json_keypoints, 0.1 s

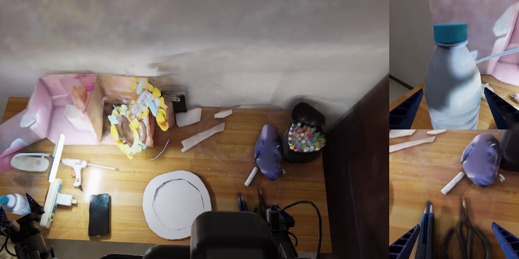R 239 -228 96, 80 10 -59, 13 -99 1, 103. L 248 675 139, 85 52 -4, 52 -85 0, 89. Camera 61 53 1311, 38 -1 -93, 1 -100 2
{"right": {"points": [143.2, -240.1, 167.2, 231.1, -166.6, 96.0, 247.5, -288.9, 96.9]}, "left": {"points": [145.2, 613.0, 143.2, 276.1, 628.6, 138.7, 219.2, 722.1, 139.0]}}

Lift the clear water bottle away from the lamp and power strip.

{"left": {"points": [147.3, 614.3, 140.7, 267.4, 647.6, 136.7, 232.2, 705.5, 136.8]}}
